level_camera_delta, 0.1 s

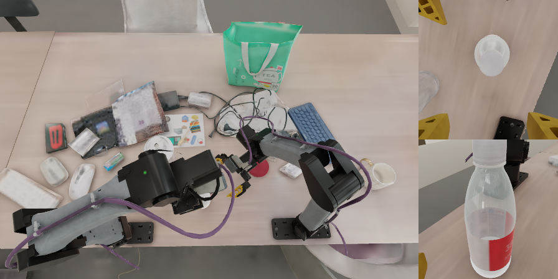R 44 737 147, -81 17 -57, -57 0 82, 92. L -42 596 95, 18 98 8, 29 3 -96, 49. Camera 850, 1 93 38, 100 -1 0

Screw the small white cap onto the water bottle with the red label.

done
